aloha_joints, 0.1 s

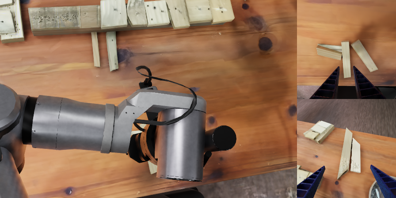R joints -22 -39 -9 -104 -46 68 -97, 533 -321 189, 76 21 -61, 27 -96 1, 103. L joints -64 31 -79 -120 57 89 -18, 184 21 39, 1 0 -100, 7 -100 1, 33. Camera 186 162 844, 12 -18 -98, -15 -97 16
[-1.118, 0.539, -1.384, -2.093, 0.998, 1.562, -0.317, 0.32, -0.388, -0.679, -0.163, -1.812, -0.806, 1.190, -1.691, 1.00]

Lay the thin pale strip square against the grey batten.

[-1.115, 0.535, -1.384, -2.088, 1.005, 1.561, -0.319, 0.33, -0.388, -0.679, -0.163, -1.812, -0.806, 1.190, -1.691, 1.00]
